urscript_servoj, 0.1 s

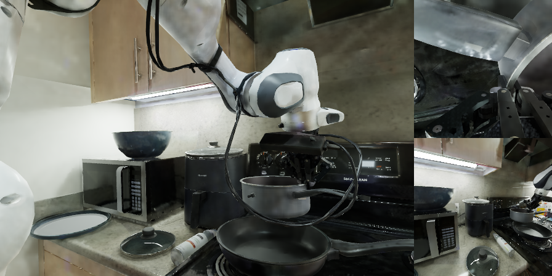R joints 4 9 -27 -118 20 144 -21, 613 -225 179, 35 -1 -94, 22 97 7, 7. Camera -26 -313 318, 85 52 0, 52 -85 -3
servoj([0.0721, 0.1554, -0.4626, -2.0625, 0.3419, 2.5173, -0.3662])
rq_move(233)

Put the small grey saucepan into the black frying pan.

servoj([0.0703, 0.0195, -0.4885, -2.2429, 0.2791, 2.5772, -0.3862])
rq_move(255)
